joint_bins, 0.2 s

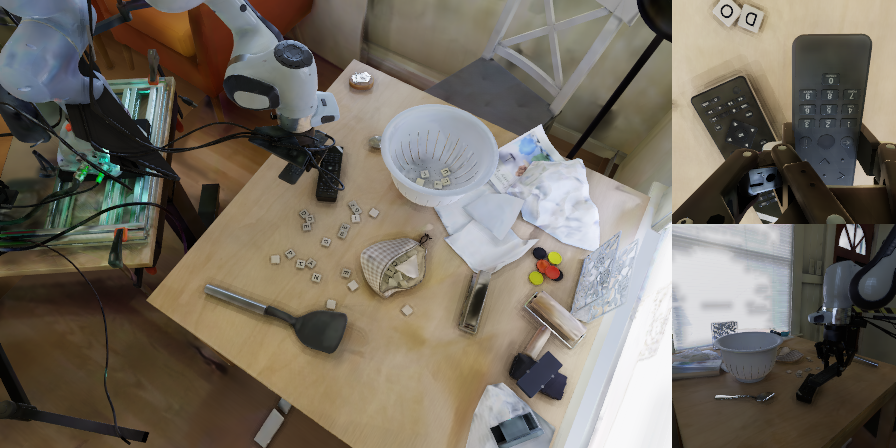R joints -15 15 2 -141 -2 154 -66, 463 -104 83, -3 0 -100, -83 56 3, 46. Camera 507 -764 1034, 3 45 -89, 100 -7 -1

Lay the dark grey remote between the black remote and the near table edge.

117 137 126 124 126 141 113 19
